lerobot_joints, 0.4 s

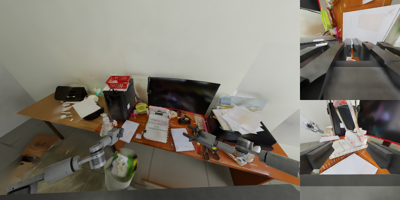R joints 103 -43 -130 -76 16 -26 36, 594 -309 146, 66 73 -17, 75 -67 0, 74. L joints 74 84 -43 -89 26 61 24, 640 221 94, 76 -16 -63, -61 13 -78, 4. Torso joints 36. Base. Camera 97 1 845, 79 -3 -61, -3 -100 1
{"right_j1.pos": 103.3, "right_j2.pos": -43.4, "right_j3.pos": -130.2, "right_j4.pos": -76.4, "right_j5.pos": 15.6, "right_j6.pos": -25.7, "right_j7.pos": 36.0, "right_grip.pos": 100, "left_j1.pos": 73.9, "left_j2.pos": 83.6, "left_j3.pos": -42.9, "left_j4.pos": -89.3, "left_j5.pos": 25.7, "left_j6.pos": 60.6, "left_j7.pos": 23.8, "left_grip.pos": 5, "t1.pos": 35.7, "forward.pos": 0.0, "left.pos": 0.0, "turn_left.pos": 0.0}

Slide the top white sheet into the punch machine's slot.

{"right_j1.pos": 103.3, "right_j2.pos": -43.4, "right_j3.pos": -130.2, "right_j4.pos": -76.4, "right_j5.pos": 15.6, "right_j6.pos": -25.7, "right_j7.pos": 36.0, "right_grip.pos": 100, "left_j1.pos": 74.3, "left_j2.pos": 85.9, "left_j3.pos": -43.5, "left_j4.pos": -85.4, "left_j5.pos": 29.3, "left_j6.pos": 58.1, "left_j7.pos": 21.5, "left_grip.pos": 0, "t1.pos": 35.7, "forward.pos": 0.0, "left.pos": 0.1, "turn_left.pos": 0.0}
